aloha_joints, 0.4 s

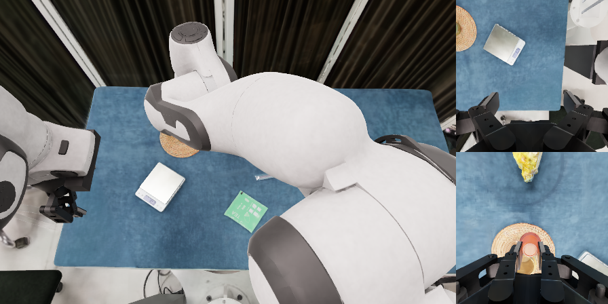R joints 25 29 3 -104 1 134 69, 575 53 126, -2 4 -100, -100 -4 2, 20. L joints 1 -40 -1 -153 -1 111 45, 324 250 311, -4 -1 -100, -100 0 4, 85. Camera 176 -30 851, 38 0 -92, 0 -100 0
[0.019, -0.696, -0.015, -2.678, -0.013, 1.944, 0.793, 1.00, 0.431, 0.510, 0.052, -1.821, 0.018, 2.333, 1.209, 0.24]

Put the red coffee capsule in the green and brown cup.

[0.019, -0.696, -0.015, -2.678, -0.013, 1.944, 0.793, 1.00, 0.509, 0.602, 0.037, -1.686, -0.027, 2.288, 1.320, 0.00]
